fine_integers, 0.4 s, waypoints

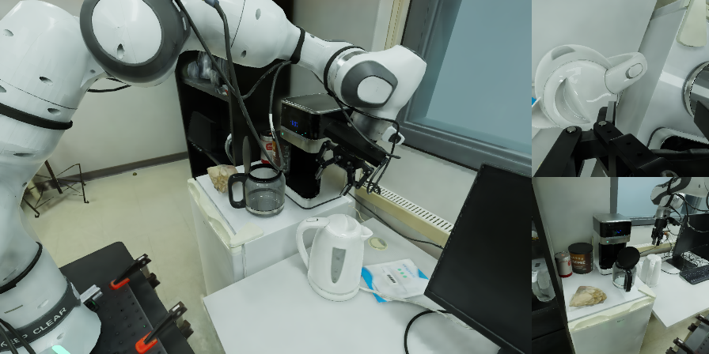R 636 -170 213, -19 30 -94, -17 93 33, 72. Camera 110 -490 576, 59 64 -50, 74 -68 0
63645,-17031,21312,2959,-29308,-4791,7211

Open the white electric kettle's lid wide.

65649,-22854,18417,8667,-28818,-4376,8665
